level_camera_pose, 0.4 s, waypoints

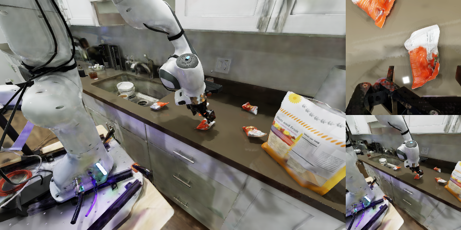R 147 413 568, 30 90 33, 68 4 -73, 87. Camera 481, 0 57 82, 100 0 0
R537603392530590533568504427087

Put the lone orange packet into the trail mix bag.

R540615393532590530568499427087
